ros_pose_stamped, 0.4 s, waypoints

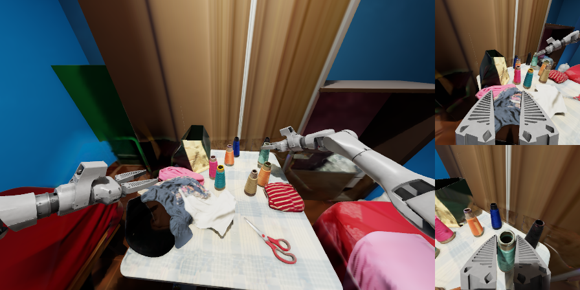R 729 -316 182, 69 44 -58, 54 -84 0, 52. L 403 313 259, 73 -50 -46, -57 -82 0, 76. Base. Camera 45 26 658, 83 -1 -56, -2 -100 0
right_pose: {position: {x: 0.7290, y: -0.3157, z: 0.1824}, orientation: {x: -0.854, y: -0.248, z: -0.439, w: 0.128}}
right_gripper: {position: 0.0516}
left_pose: {position: {x: 0.4027, y: 0.3134, z: 0.2593}, orientation: {x: 0.815, y: -0.254, z: 0.498, w: 0.154}}
left_gripper: {position: 0.0760}
base: {forward: 0.0000, left: 0.0000, turn_left: 0.000}

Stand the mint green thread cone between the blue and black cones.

right_pose: {position: {x: 0.8201, y: -0.2896, z: 0.1777}, orientation: {x: -0.882, y: -0.118, z: -0.452, w: 0.058}}
right_gripper: {position: 0.0444}
left_pose: {position: {x: 0.4027, y: 0.3134, z: 0.2592}, orientation: {x: 0.815, y: -0.253, z: 0.497, w: 0.154}}
left_gripper: {position: 0.0773}
base: {forward: 0.0000, left: 0.0000, turn_left: -0.002}
